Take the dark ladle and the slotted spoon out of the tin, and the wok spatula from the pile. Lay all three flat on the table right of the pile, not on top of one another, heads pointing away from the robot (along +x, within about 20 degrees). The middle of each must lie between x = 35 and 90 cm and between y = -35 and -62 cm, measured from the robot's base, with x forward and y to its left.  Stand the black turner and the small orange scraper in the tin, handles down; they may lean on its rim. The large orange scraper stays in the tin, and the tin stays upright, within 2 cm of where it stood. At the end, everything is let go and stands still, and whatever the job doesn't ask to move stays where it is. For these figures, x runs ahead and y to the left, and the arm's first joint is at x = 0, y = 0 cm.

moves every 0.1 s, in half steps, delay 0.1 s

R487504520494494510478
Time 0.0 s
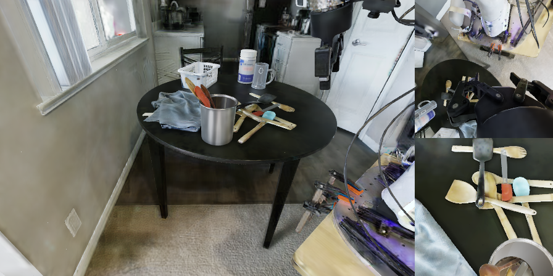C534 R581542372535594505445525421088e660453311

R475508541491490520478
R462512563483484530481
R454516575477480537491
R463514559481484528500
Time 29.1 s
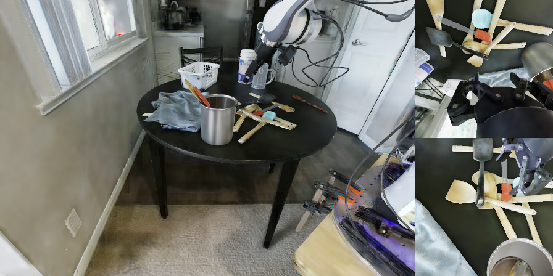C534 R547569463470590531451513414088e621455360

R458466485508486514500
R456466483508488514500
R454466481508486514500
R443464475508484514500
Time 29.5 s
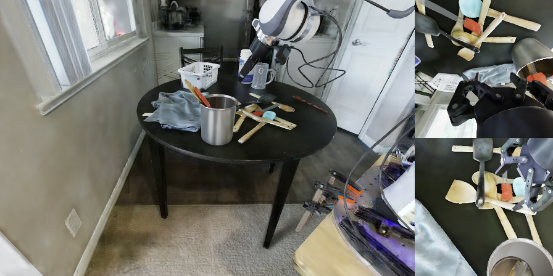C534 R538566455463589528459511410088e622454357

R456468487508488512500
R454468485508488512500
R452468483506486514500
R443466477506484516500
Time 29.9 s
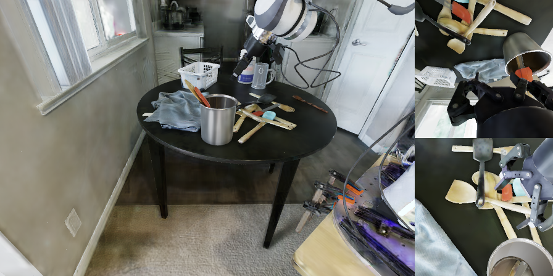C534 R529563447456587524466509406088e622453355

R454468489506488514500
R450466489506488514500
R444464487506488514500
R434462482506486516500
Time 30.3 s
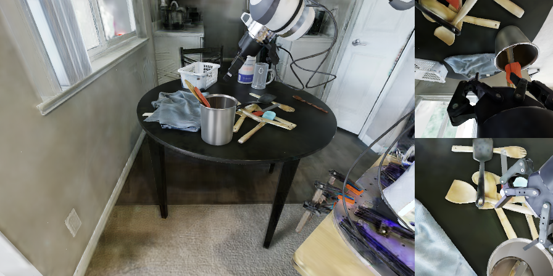C534 R521560439450584520474508404088e622453353

R444466491506488514500
R442466491506488514500
R438466490504486514500
R430464484504484516500
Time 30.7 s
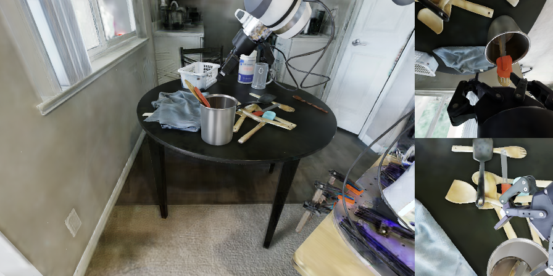C534 R512557432445582517482508402088e621453352

R438466490502488514500
R442470493502490514500
R448474499502490512500
R450476503502492512500
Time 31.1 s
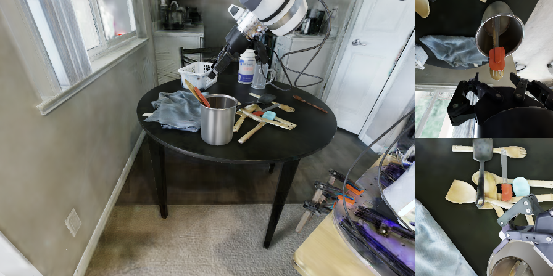C534 R505554425440579513489508401088e621453351

R454480509502492510500
R458482513502494510500
R462486519500496510500
R467488521500498510500
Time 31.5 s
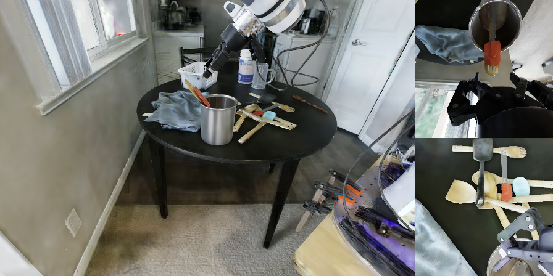C534 R500552420438578510494508400088e620453350

R467490523500498508500
R467490523502498508500
R467490523502498508500
R469492527502500508500
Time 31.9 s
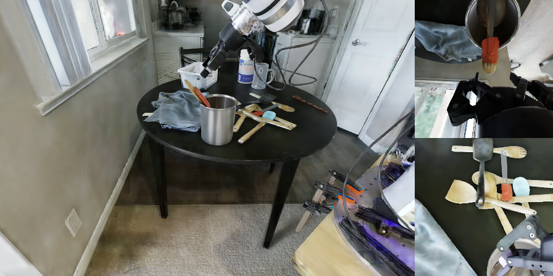C534 R498551418436577508496508400088e620453350

R475494531500502508500
R477494535500502506500
R481494536500502506500
R481494536500502506500
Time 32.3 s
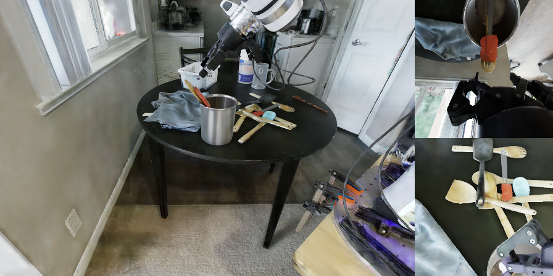C534 R497550417436576507497507400088e620453350

R481496536502502506500
R485498534502502506500
R491500528
R494500518
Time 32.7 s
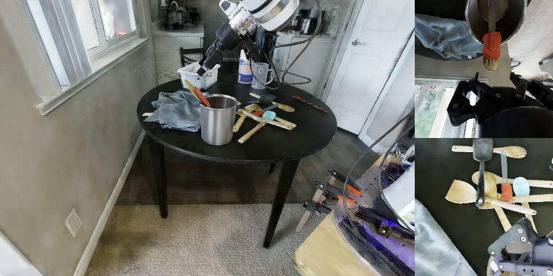C534 R495550420434575508497508400088e618454351

R498498508
hold
R502496496
R504498496
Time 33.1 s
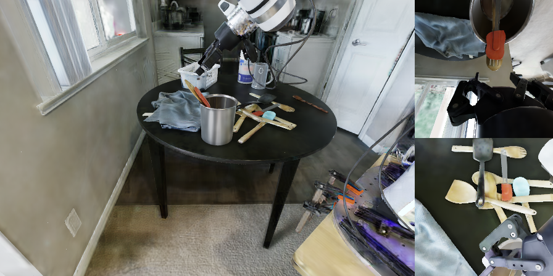C534 R494550422433574508496508400088e617454353

R504498496
R504498496
R504498496
R504498496
R504498496
R504498496
R504498496
R504500496
R506500496
R506502498
R504502498
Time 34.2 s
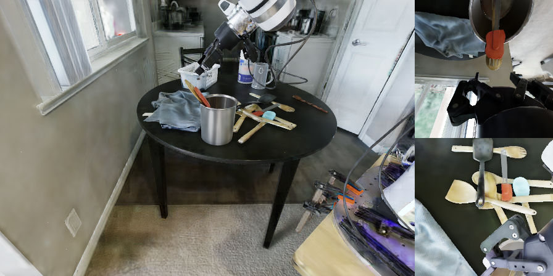C534 R494550422433574509496508400088e618454353

hold
hold
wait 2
R494520500
R490542498498500500500
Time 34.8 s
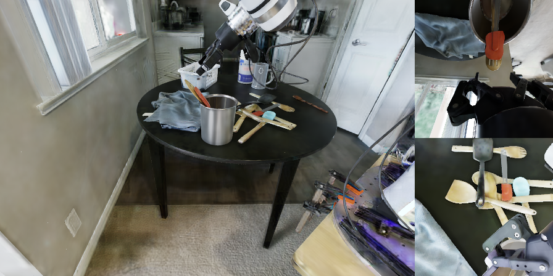C534 R495550422434574509496508400088e617454353

R484560498
R478570503498498500500
R478562509
R470550513
